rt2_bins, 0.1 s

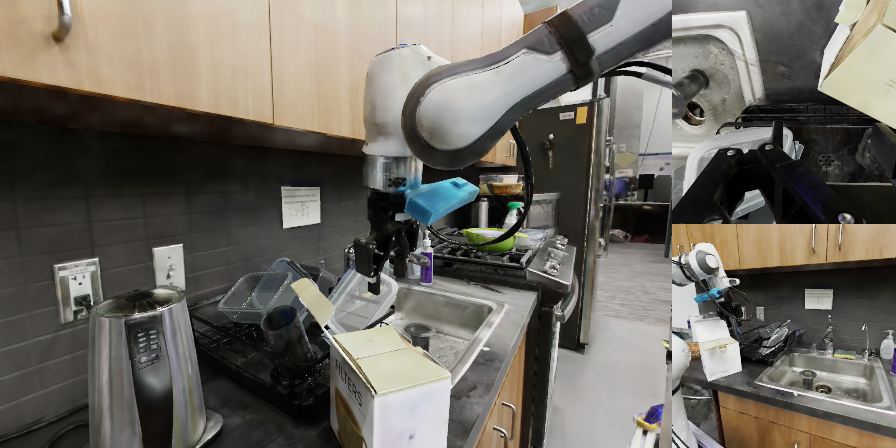R 386 119 236, 18 -17 -97, -2 98 -18, 66. Camera 51 539 401, 73 -67 -12, -68 -74 -2

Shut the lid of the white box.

0 131 145 143 132 128 122 183
